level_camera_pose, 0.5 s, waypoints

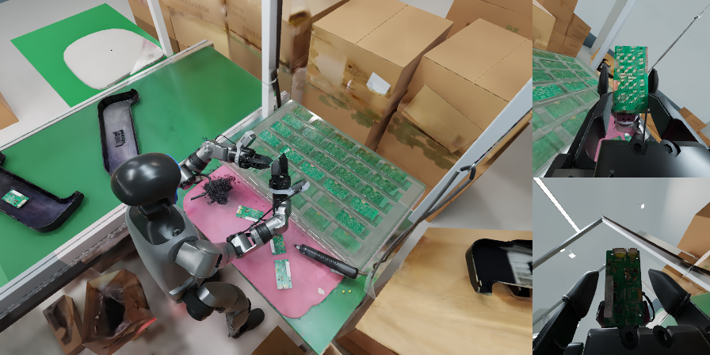R 42 733 560, -2 -78 63, 35 58 74, 67. L 9 756 557, 92 -9 -37, -35 -60 -72, 47. Camera 1000, 0 83 56, 100 0 0
R510683390498422563535558574067 L502689389592491463465440428047

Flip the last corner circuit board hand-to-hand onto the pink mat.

R511682391498422563536558573038 L502689389592491463465440428040
